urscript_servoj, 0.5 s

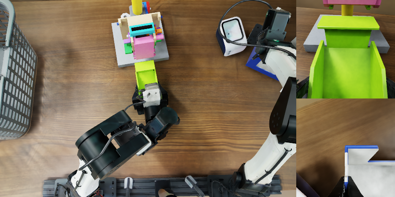R joints -10 117 79 -8 14 14, 520 -389 100, 62 -36 -70, -50 -87 0, 3. L joints -53 117 34 55 -57 -27, 341 38 63, 96 13 -26, 14 -99 3, 71. Camera 44 41 903, 29 0 -96, -2 -100 0
servoj([-0.1792, 2.0419, 1.3801, -0.1401, 0.2413, 0.2386]) # right
rq_move(248) # right
servoj([-0.9265, 2.0464, 0.5916, 0.9601, -0.9997, -0.4664]) # left
rq_move(79) # left

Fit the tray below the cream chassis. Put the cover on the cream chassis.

rq_move(255) # right
servoj([-0.8523, 2.0933, 0.6652, 0.9908, -0.9380, -0.3921]) # left
rq_move(179) # left
